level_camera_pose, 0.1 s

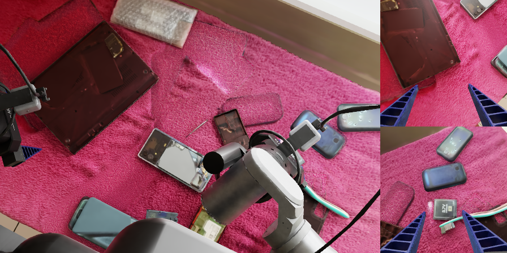R 198 1067 193, 45 81 37, 63 0 -78, 66. L -306 1010 235, 41 90 14, 33 0 -94, 89. Camera 1121, 0 97 23, 100 0 0
R550767298545581537563500422066 L424752309541590514533500406089

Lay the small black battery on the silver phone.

R553772300548581534557500418066 L424753309541590514533500406089
